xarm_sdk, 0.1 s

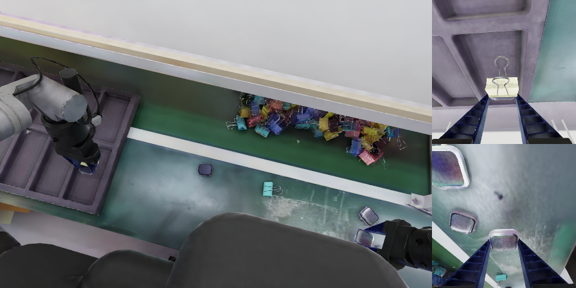R 231 -379 48, 6 25 -97, -98 21 0, 45. L 226 446 68, -31 2 -95, -4 -100 0, 45. Camera 130 26 876, 31 8 -95, 25 -97 0
right.set_servo_cartesian([230.9, -378.7, 47.9, -179.8, 14.7, -101.8])
right.set_gripper_position(372)
left.set_servo_cartesian([226.4, 446.0, 67.9, -179.8, 18.1, -2.2])
left.set_gripper_position(368)

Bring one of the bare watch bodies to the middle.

right.set_servo_cartesian([230.9, -378.7, 47.9, -179.8, 14.7, -101.9])
right.set_gripper_position(0)
left.set_servo_cartesian([223.8, 452.3, 68.0, -179.8, 18.1, -0.1])
left.set_gripper_position(0)
